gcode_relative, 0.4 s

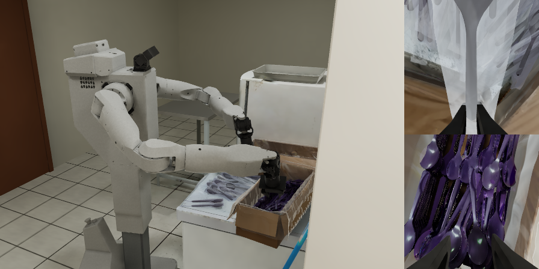R 749 -317 176, 13 42 -90, 99 -13 8, 42. L 630 47 153, 19 2 -98, -8 100 0, 10. Base. Head 6 55. Camera 688 -1645 917, -17 92 -34, 98 18 0

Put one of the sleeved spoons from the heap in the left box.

T1 G91 G1 X0.0 Y0.0 Z0.0 A0.0 B0.0 C0.0 S42.5
T2 G91 G1 X22.4 Y37.7 Z9.2 A-0.1 B0.1 C1.6 S0.0
